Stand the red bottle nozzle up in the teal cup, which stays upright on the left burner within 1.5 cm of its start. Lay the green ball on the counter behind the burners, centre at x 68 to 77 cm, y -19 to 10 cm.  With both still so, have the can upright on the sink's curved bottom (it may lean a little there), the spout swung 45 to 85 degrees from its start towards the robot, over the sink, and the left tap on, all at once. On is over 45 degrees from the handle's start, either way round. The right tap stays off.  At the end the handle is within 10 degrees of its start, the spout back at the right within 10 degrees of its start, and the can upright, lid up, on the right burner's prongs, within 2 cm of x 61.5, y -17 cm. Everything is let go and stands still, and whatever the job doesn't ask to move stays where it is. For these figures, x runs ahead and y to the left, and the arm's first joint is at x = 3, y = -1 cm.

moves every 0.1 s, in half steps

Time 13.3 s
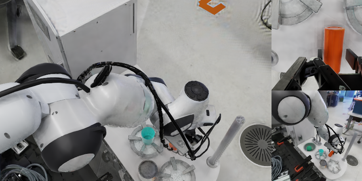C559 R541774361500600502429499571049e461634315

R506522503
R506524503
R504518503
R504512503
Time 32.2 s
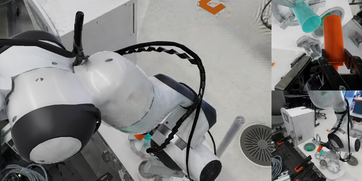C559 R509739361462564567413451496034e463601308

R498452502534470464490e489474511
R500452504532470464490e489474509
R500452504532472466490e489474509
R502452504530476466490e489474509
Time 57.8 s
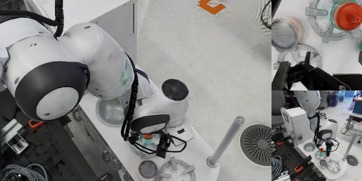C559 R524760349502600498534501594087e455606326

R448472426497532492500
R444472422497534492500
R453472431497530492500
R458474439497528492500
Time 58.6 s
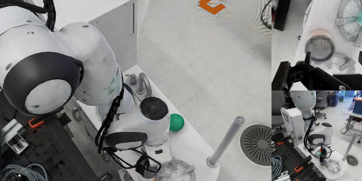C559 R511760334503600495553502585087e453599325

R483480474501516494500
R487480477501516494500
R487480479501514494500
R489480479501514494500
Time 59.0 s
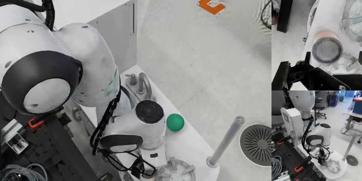C559 R509760332503600495556503583087e453598325

R489480479501514494500
R494480483503512494500
R498480486503510494500
R501480490503508494500
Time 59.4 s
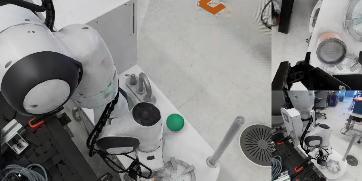C559 R507760330503600495558503581087e453597324

R503480492501508494500
R503480494501508494500
R503480494501508494500
R501482494501506496500
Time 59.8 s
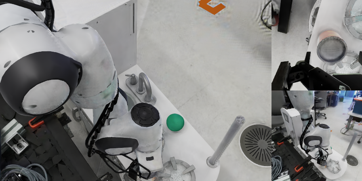C559 R508759330505600495560501580087e453596324

R500486496
R500492498
hold
hold
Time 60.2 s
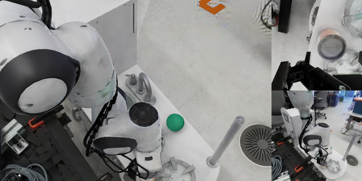C559 R507757329505600495561500579087e453595323

R502504500
R502504500
R502504500
R502504500
R502504500
R502504500
R502504500
R502504500
R504526500
R504542500
R506548501
R508554501
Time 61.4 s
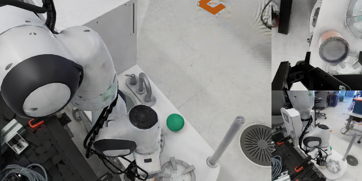C559 R507760329505600495561501579087e454597323

R510550503
R512546502
R513538504
R513534504
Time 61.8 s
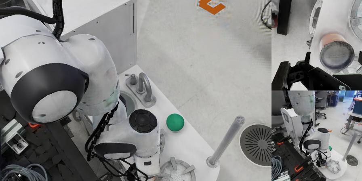C559 R507765329505600495561501579087e455602323

R513530504
R512528502
R510528503
R510524503
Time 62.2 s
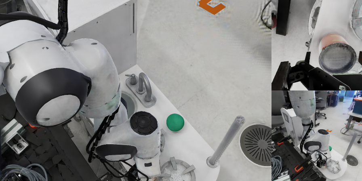C559 R507769329505600495561501579087e456605323

R510518503
R508514503
R508510503
R508508503
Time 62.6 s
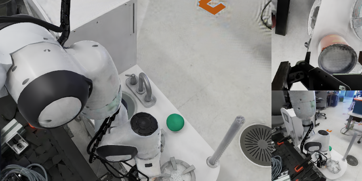C559 R508770329505600495561500579087e456607323

R506506501
R504506500
hold
hold
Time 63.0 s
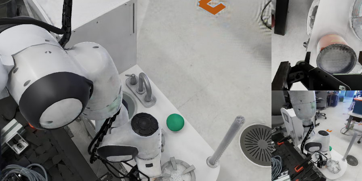C559 R508771329505600496561500579087e457608323

hold
hold
hold
R500498500500498500460
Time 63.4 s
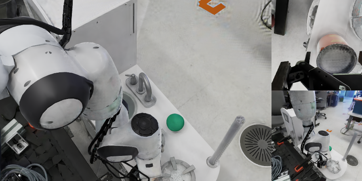C559 R508771329506600496561500579086e457608323

R500498500500498500460
R500498500500498500460
R498498500500498500460
R498498500500500500460
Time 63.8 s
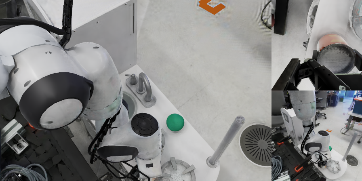C559 R509771329506600496561500579065e457608323

R498498500500500500460
R498498500500500500460
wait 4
R498468500500496500490
R498440498500492500490
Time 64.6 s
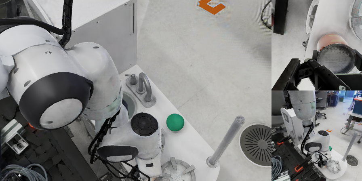C559 R509770330506600496560500580065e456606323

R496398500500480500490
R492364501498468502490
R479356511498458502490
R466362516498454502490
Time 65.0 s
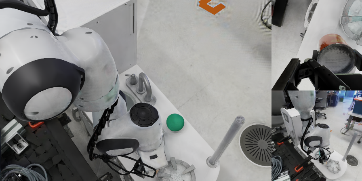C559 R510756332509600498546498589065e454595322

R439396530497452504490
R421428542497452506490
R430458535497464506490
R431482543497468504490
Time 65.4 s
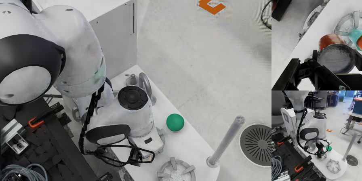C559 R502746339508600499525499597065e449584322

R435496546496470502490
R438502552498468500490
R439508560498468500490
R442514566498468500490
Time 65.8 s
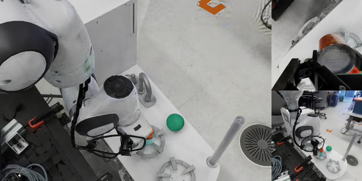C559 R492747348506600500509499600065e445584326

R448518569498468498490
R457524574498466498490
R463528577498466498490
R472532580498466498490
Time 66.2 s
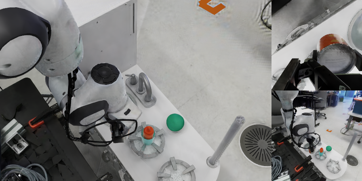C559 R484749359506600501491499600065e441585332

R482534585498466498490
R489536588498466498490
R493536590498468498490
R497540591496466500490
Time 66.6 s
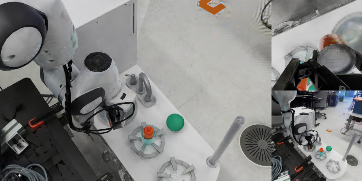C559 R481752373508600504473498596065e438590338

R497544591494466501490
R501546587494466503490
R502558582494466503490
R503568576494462503490
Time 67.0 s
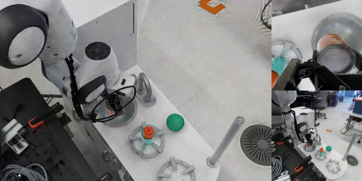C559 R479757386507600505456498590065e436597342

R506568562494468501490
R506584546494468501490
R506594533494468501490
R505598526494468501490
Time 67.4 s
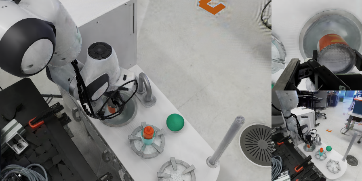C559 R479765392507600506444499583065e437606344

R506576517496478502490
R507568511496484502490
R509558507496490502490
R509554507496492502490
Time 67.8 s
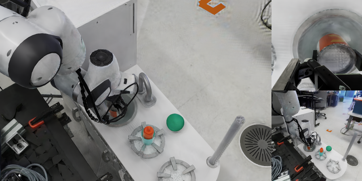C559 R479775394506600506435500576065e438616345

R507550505496494502490
R502544504496496502490
R502540504496496502490
R502534504496496502490
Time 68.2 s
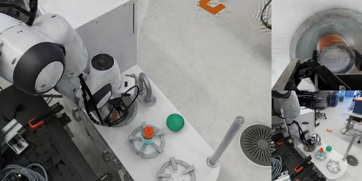C559 R480781394506600506434499575065e438622344

R502532504496496502490
R502530502
R502530500496496502490
R502524500
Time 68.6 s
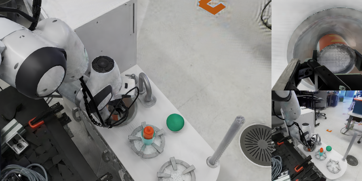C559 R480783395506600507433499574065e439624344

R502520500
R502514500
R502512500
R500510500
